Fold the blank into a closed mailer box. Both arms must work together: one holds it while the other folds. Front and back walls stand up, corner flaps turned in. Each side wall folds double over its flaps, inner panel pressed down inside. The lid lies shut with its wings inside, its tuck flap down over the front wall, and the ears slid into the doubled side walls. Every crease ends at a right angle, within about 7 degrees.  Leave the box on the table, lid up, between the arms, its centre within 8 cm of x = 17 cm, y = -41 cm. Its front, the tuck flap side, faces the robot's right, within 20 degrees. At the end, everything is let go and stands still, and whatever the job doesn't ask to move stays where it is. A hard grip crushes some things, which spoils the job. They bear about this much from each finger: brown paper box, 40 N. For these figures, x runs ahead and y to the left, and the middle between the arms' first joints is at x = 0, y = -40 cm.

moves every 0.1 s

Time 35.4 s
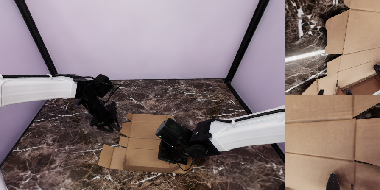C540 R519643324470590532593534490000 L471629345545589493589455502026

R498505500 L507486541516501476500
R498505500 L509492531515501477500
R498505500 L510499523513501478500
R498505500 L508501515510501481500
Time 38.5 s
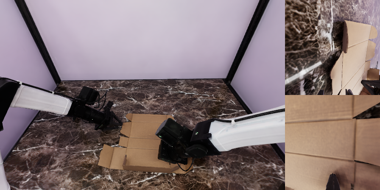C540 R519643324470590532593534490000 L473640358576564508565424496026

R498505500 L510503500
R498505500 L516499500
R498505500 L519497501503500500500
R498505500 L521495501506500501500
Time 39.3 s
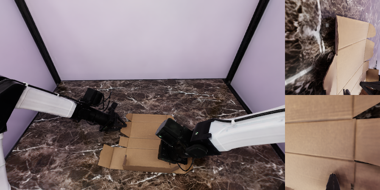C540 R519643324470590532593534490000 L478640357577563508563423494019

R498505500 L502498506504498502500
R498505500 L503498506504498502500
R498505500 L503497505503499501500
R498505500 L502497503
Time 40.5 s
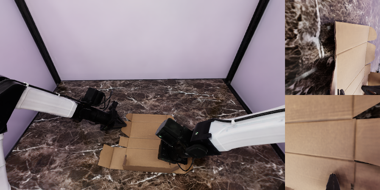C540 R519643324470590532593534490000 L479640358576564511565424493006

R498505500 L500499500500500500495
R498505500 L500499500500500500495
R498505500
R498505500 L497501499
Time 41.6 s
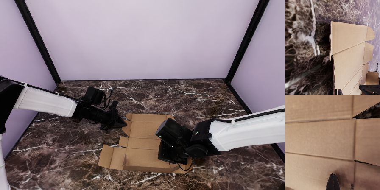C540 R519643324470590532593534490000 L480638358576564511565424493001

R498505500 L498479491
R498505501 L499478489499501500500
R498505501 L498479488
R498505501 L498482485
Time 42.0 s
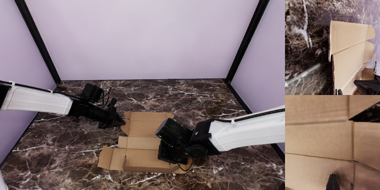C540 R519643324470590532593535490000 L479632355576564510565425493001

R499505501 L498485483498500500500
R499505501 L497488482
R499505501 L497492482497499499500
R499505501 L497495484497499499500
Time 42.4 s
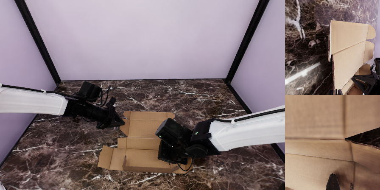C540 R519643324470590532593535490000 L479628352576565511565425492001

R498505501 L497498485496499499500
R498505501 L497500485496499500500
R499505501 L497500485496499500500
R499505501 L498501485496499500500
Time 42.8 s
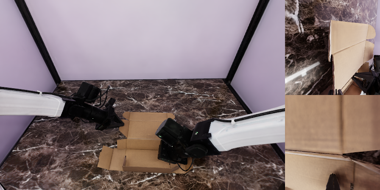C540 R519643324470590532593535490000 L479627350576565511565425493001

R499505501 L498502486496500500500
R499505501 L498503488496500500500
R499505501 L498503490496500499500
R499505501 L498503490496500500500
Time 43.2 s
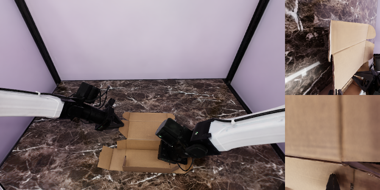C540 R519643324470590532593535490000 L478627349576565511565425493001

R499505501 L498503490496500500500
R499505501 L498503490496500499500
R499505501 L498503491496500500500
R499505501 L499503493497500500500
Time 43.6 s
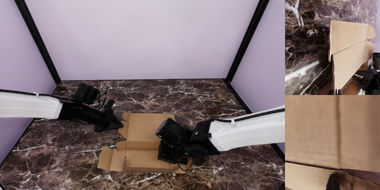C540 R519643323470590531593535490000 L478627347576564511565424494001

R499505501 L500503496
R499505501 L500503496
R499505501 L500503496
R499505501 L500503497
R499505501 L500503497
R499505501 L500503498
R499505501 L500503498
R499505501 L500503498
R499505501 L500503498
R499505501 L500503498
R499505501 L500503498
R499505501 L500503498
R499505501 L500503498
R499505501 L500503498
R499505501 L500503498
R499507501 L500502499
R499509501 L500502499
R499509501 L500502496
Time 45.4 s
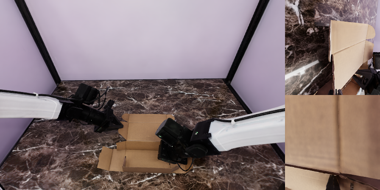C540 R519643323470590531593535490000 L478627347576564510565424495001

R499509501 L500501494499499500500
R499509501 L500501491
R499509501 L500501490500497500500
R499509501 L500501495502497501500
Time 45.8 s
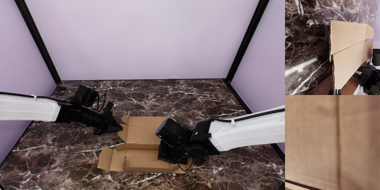C540 R519643323470590531593535490000 L478627343577564507564423499001

R499509501 L500500500503497501500
R499509501 L501498508505498501500
R499509501 L501496511506498501500
R499509501 L501496511506498501500
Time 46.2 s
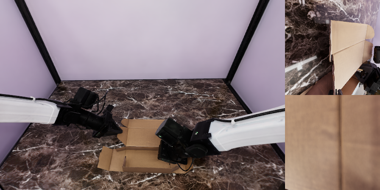C540 R519643323470590531593535490000 L478628341576564506564423500001

R499509501 L501496511506498501500
R499509501 L501496511506498501500
R499509501 L501496511506498501500
R499509501 L501496510506498501500
R499509501 L501496510506498501500
R499509501 L501496510506498501500
R499509501 L501496510505498500500
R499509501 L501496510505498500500
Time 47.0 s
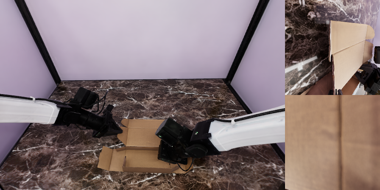C540 R519643323470590531593535490000 L478628341576565507565424500001

R499509501 L501496510505498500500
R499509501 L501496510505498500500
R499509501 L501496509505498500500
R499509501 L501496509505498500500
R499509501 L501496509505498500500
R499509501 L501494510505499500500
R499509501 L501492511505499500500
R499509501 L501492512505499500500
R499509501 L501492513504499500500
R499509501 L501492513504499500500
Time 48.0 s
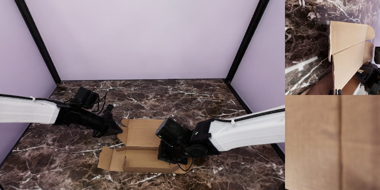C540 R519643323470590531593535490000 L478628341576565507565424499001

R499509501 L501492512504499500500
R499509501 L501493511504499499500
R499509501 L500494510503499499500
R499509501 L500494509503499499500
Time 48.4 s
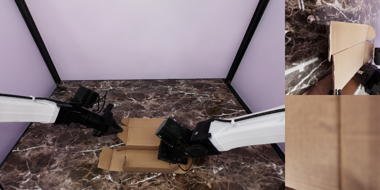C540 R519643323470590531593535490000 L478627342575565509566425498001

R499509501 L500494509503499499500
R499509501 L501495507
R499509501 L501496504
R499509501 L501497502
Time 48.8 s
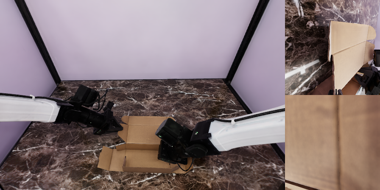C540 R519643323470590531593535490000 L478627344575566511566425496001

R499509501 L501497501
R499509501 L501497501
R499509501 L501498501
R499509501 L501498501
R499509501 L501498501
R499509501 L501498501
R499509501 L501498500
R499509501 L501498500
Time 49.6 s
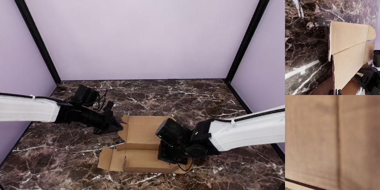C540 R519643323470590531593535490000 L478627344575565511566425496001

R499509501 L501498500
R499509501 L501498500
R499509501 L501498499499500499514
R499509501 L501498499499500499508
R499509501 L501498499499500499505
R499509501 L500501496
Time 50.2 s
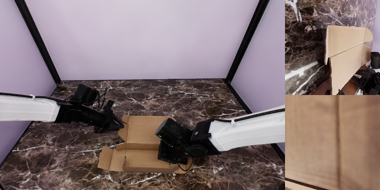C540 R519643323470590531593535490000 L479625346576564512565424497009

R499509501 L499502495
R499509501 L499502495
R499509501 L499502495
R499509501 L499502495499501501514
R499509501 L499502496499501501514
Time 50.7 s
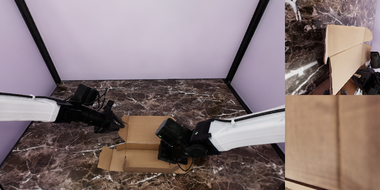C540 R519643323470590531593535490000 L479625345576564512565424497017

R499509501 L498502496499501501509
R499509501 L499502497
R499509501 L499502498
R499509501
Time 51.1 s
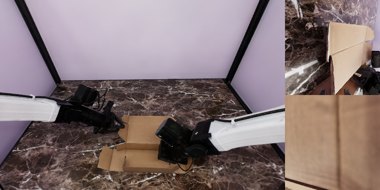C540 R519643323470590531593535490000 L478626345576565511565424498022

R499509501 L491493498
R499509501 L483486497
R499509501 L476480496
R499509501 L474475495
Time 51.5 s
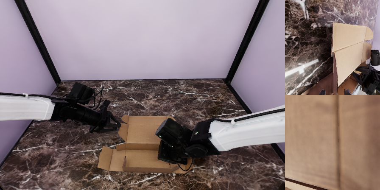C540 R519643323470590531593535490000 L474623345575565511565424498022

R499509501 L481477491503499506495
R499509501 L488482487503497512495
R499509501 L493485487504495518492
R499509501 L494485490506493521493
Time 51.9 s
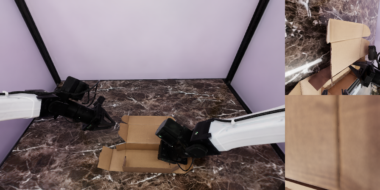C540 R519643323470590531593535490000 L471616341570570513571430496014

R499509501 L495496486507492523493
R499509501 L495506482507491524495
R499509501 L495514481506491523500
R499509501 L493511490504492517500
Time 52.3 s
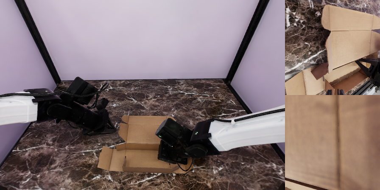C540 R519643323470590531593535490000 L473617333556581518583445493006

R499509501 L491509496505491514495
R499509501 L492506497505491512495
R499509501 L495505496505492511500
R499509501 L497504494505494510500
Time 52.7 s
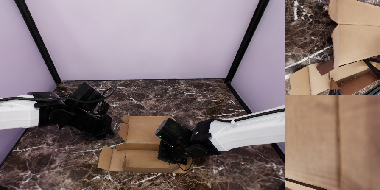C540 R519643323470590531593535490000 L472619330547586521588453494000

R499509501 L496503497505494509500
R499509501 L496502499505494509506
R499509501 L497502499505494508500
R499509501 L497501499505494508500
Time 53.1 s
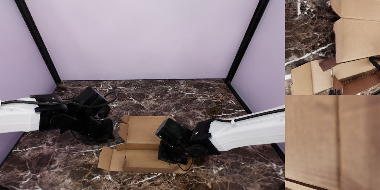C540 R519643323470590531593535490000 L472620327541588523591459494000

R499509501 L497500502504494506500
R499509501 L497500505504495505500
R499509501 L497499507503495503500
R499509501 L497500507503496503500
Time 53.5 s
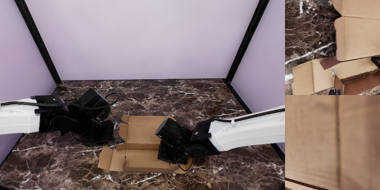C540 R519643323470590531593535490000 L472620327539589524592462494000

R499509501 L498500506503496503500
R499509501 L498500506503496503500
R499509501 L498500505502496502500
R499509501 L499500503501498501500
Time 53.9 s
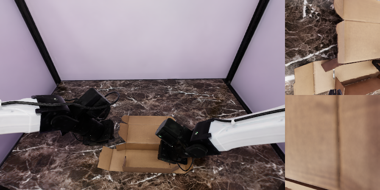C540 R519643323470590531593535490000 L472620328536589527593463496000

R499509501 L499501501
R499509501 L500500501
R499509501 L500500500
R499509501
R499509501
R499509501
R499509501 L499511510500501502500
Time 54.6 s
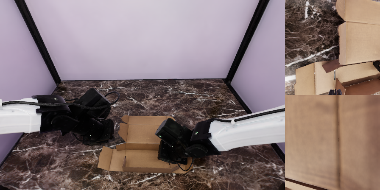C540 R519643323470590531593535490000 L472621328535589528593464497000

R499509501 L497522520500501504500
R499509501 L498524522501502504500
R499509501 L499523518
R499509501 L502518511503503498500
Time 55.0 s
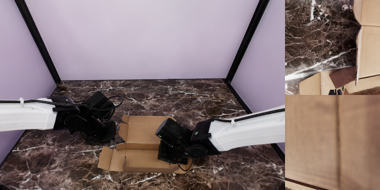C540 R519643323470590531593535490000 L471628332531592526595469498000

R499509501 L503519507503503497500
R499509501 L499528503
R499509501 L503528502
R499509501 L509523503
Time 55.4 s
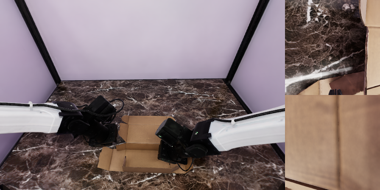C540 R519643323470590531593535490000 L472633334532591527595468497000

R499509501 L512514500
R499509501 L511508494
R499509501 L509502488
R499509501 L506500484
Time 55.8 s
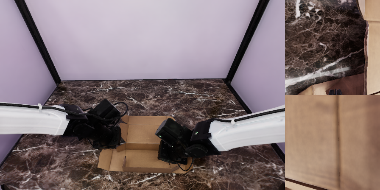C540 R519643323470590531593535490000 L475636332532591526595468495000

R499509501 L504501483
R499509501 L502502482
R499509501 L504500484
R499509501 L507498486502498499500
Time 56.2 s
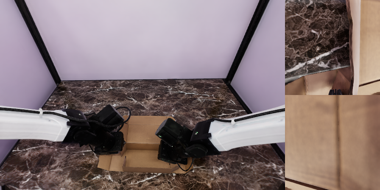C540 R519643323470590531593535490000 L477637327532591525595468494000

R499509501 L509498489502498499500
R499509501 L511498492502498499500
R499509501 L507498496501498498500
R499509501 L504498500501498498500
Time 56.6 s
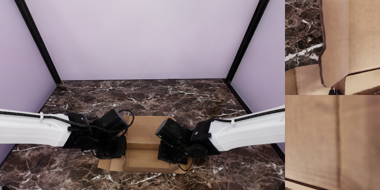C540 R519643323470590531593535490000 L480636324532591526595468494000

R499509501 L498490502
R499509501 L495481502
R499509501 L495469502
R499509501 L496458502
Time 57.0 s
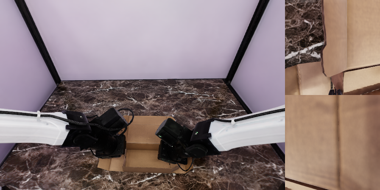C540 R519643323470590531593535490000 L480633324532591526595468495000

R499509501 L498465499504499505523
R499509501 L496479494506498513523
R499509501 L493495490506498520540
R499509501 L491505487506497524524
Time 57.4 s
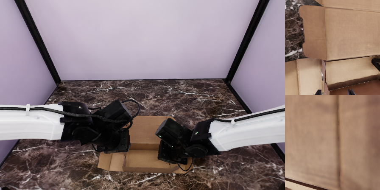C540 R519643323470590531593535490000 L483624323526591531596475492038

R499509501 L487515493504496520515
R499509501 L485518499504496514500
R499509501 L486521502503496508500
R499509501 L489523503502497505500
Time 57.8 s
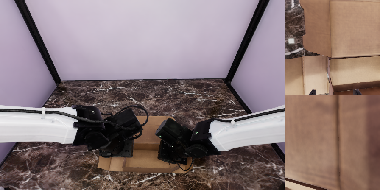C540 R519643323470590531593535490000 L482627322515593535599486494046

R499509501 L491528501501498504500
R499509501 L493532500500499503500
R499509501 L495531500
R499509501 L496530500
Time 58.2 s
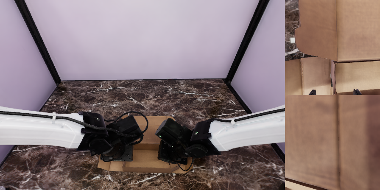C540 R519643323470590531593535490000 L481634321513593534599489494046

R499509501 L496524501
R499509501 L496519500
R499509501 L497512500501499501495
R499509501 L498509500501499501495
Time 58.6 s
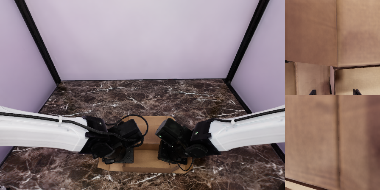C540 R519643323470590531593535490000 L482638322514593535599488494043

R499509501 L497509499501499502492
R499509501 L498508499501499502492
R499509501 L498506499501500502492
R499509501 L497505500501500501492
